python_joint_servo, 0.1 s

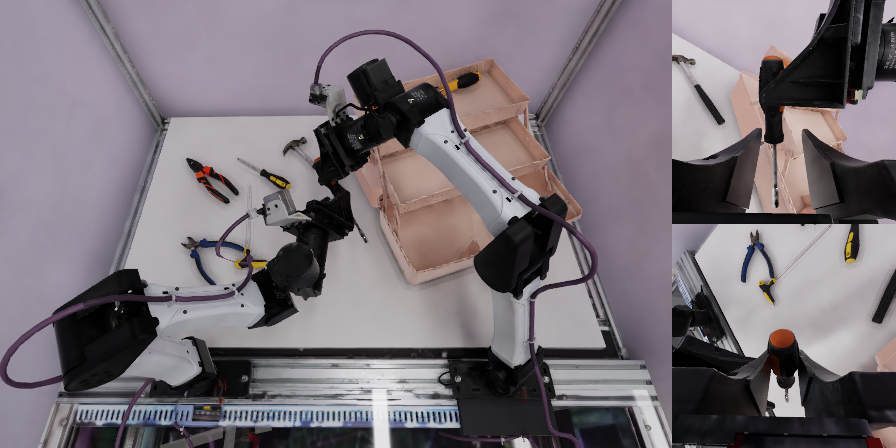R joints 36 117 123 -59 -31 -3, 340 45 263, 13 73 -67, 79 -49 -37, 29. L joints -62 82 33 55 -55 -37, 290 31 251, 99 -12 10, -16 -73 66, 46. Camera -126 11 858, 51 2 -86, 1 -100 -2
right.servo_j([0.622, 2.036, 2.154, -1.036, -0.537, -0.053])
right.gripper.move(0.029)
left.servo_j([-1.077, 1.427, 0.580, 0.957, -0.967, -0.646])
left.gripper.move(0.046)

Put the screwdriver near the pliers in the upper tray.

right.servo_j([0.569, 1.891, 2.147, -1.148, -0.416, -0.235])
right.gripper.move(0.000)
left.servo_j([-1.105, 1.391, 0.543, 0.846, -1.082, -0.658])
